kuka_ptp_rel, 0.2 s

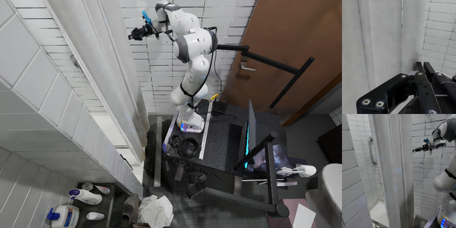R joints -49 -11 -5 -125 79 95 65, 491 -239 505, 79 59 -19, 60 -80 2, 4. Camera -79 699 1120, 16 -55 -82, -96 -27 0

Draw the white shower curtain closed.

PTP_REL {A1 -0.18, A2 1.07, A3 -0.15, A4 1.08, A5 1.06, A6 2.23, A7 0.05}
GRIP(0.4)
